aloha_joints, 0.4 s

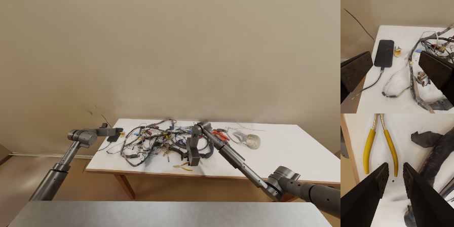R joints 132 -101 -104 -72 26 102 -56, 475 -132 17, -4 2 -100, 100 8 -4, 24. L joints 78 111 -93 -106 7 66 -14, 626 425 157, 73 -2 -68, -1 -100 1, 78. Torso joints 312. Base. Camera 76 0 737, 79 0 -61, 0 -100 0
[1.359, 1.937, -1.631, -1.844, 0.125, 1.148, -0.238, 1.00, 2.310, -1.763, -1.823, -1.249, 0.446, 1.779, -0.975, 0.31, 0.312, 0.000, 0.000, 0.000]

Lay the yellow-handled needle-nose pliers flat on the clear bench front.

[1.359, 1.937, -1.631, -1.844, 0.125, 1.148, -0.238, 1.00, 2.328, -1.750, -1.791, -1.368, 0.465, 1.920, -0.947, 0.57, 0.312, 0.000, 0.000, 0.000]
